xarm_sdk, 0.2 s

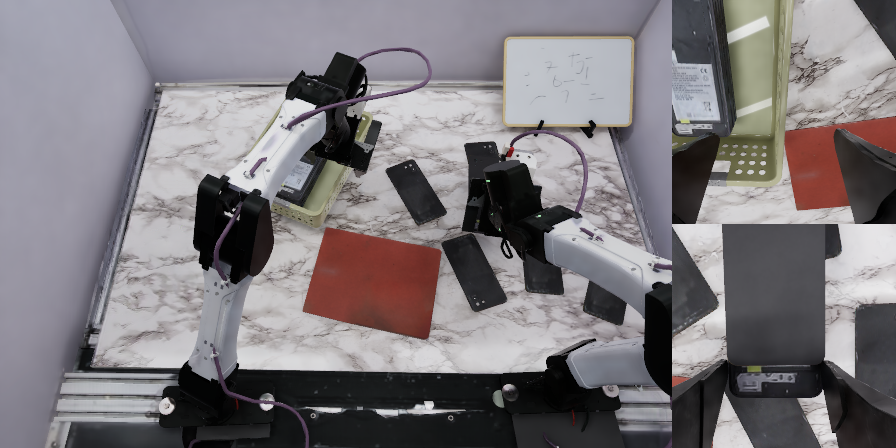R 319 -223 86, 69 -10 -72, -17 -99 -3, 76. L 435 75 136, 36 -16 -92, -38 -92 1, 92. Camera -155 76 940, 49 0 -87, -3 -100 -2
right.set_servo_cartesian([319.4, -223.1, 86.5, -177.7, -44.1, -11.2])
right.set_gripper_position(695)
left.set_servo_cartesian([435.0, 74.9, 136.0, 179.6, -23.1, -22.5])
left.set_gripper_position(845)

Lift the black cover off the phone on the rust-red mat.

right.set_servo_cartesian([294.7, -200.4, 86.4, -180.2, -44.0, -13.5])
right.set_gripper_position(564)
left.set_servo_cartesian([421.2, 66.8, 143.2, 179.3, -23.8, -19.3])
left.set_gripper_position(850)
